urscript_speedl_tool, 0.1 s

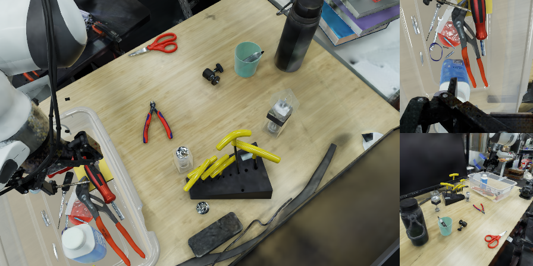R -228 610 207, 15 99 -7, 91 -11 41, 87. Camera 823, 1 89 45, 100 -1 0

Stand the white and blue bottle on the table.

speedl(in_tool([-0.079, -0.079, 0.057, 0.21, -0.25, 0.16]), a=5)
rq_move(2)
